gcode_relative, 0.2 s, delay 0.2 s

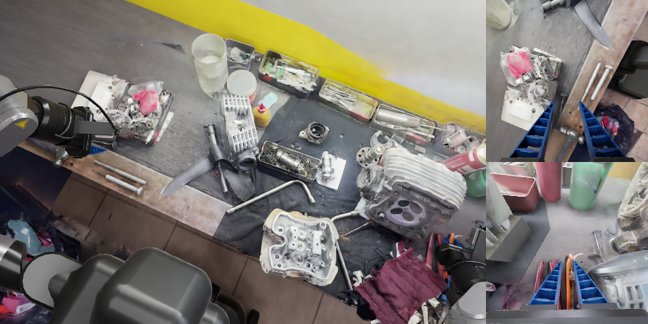R 470 -630 11, 63 2 -78, 12 -99 7, 22. L 319 336 126, 23 -22 -95, -91 -39 -13, 45. Camera 182 -132 1004, 26 11 -96, 41 -91 0

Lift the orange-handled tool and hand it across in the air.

T1 G91 G1 X0.7 Y-0.4 Z1.2 A-0.1 B-0.2 C0.0 S0.0
T2 G91 G1 X0.0 Y0.0 Z0.0 A0.0 B0.0 C0.0 S45.6
